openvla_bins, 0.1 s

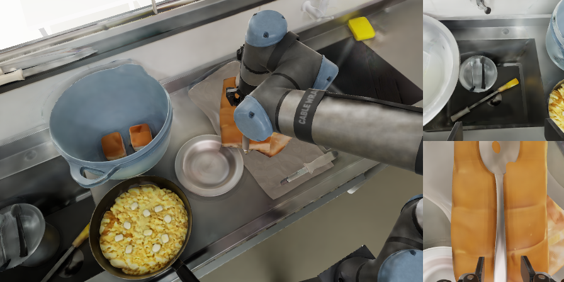R 108 -97 801, 1 39 92, 100 2 -2, 42. L -462 181 318, -21 9 97, 89 -40 23, 88. Camera 798, 0 -52 -86

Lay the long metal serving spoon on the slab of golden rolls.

128 125 124 128 128 128 122 128 128 128 128 128 128 255
